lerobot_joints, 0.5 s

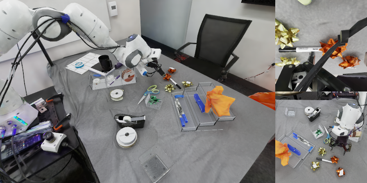R joints -7 62 -5 -78 -7 175 14, 837 -158 62, 54 -16 -82, 29 96 0, 88. Camera 263 -724 617, 40 62 -67, 81 -58 -6
{"j1.pos": -7.1, "j2.pos": 61.7, "j3.pos": -5.1, "j4.pos": -78.3, "j5.pos": -6.8, "j6.pos": 174.6, "j7.pos": 13.5, "grip.pos": 100}

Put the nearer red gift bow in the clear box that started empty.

{"j1.pos": -7.3, "j2.pos": 63.0, "j3.pos": -5.1, "j4.pos": -76.1, "j5.pos": -6.7, "j6.pos": 173.9, "j7.pos": 13.6, "grip.pos": 100}
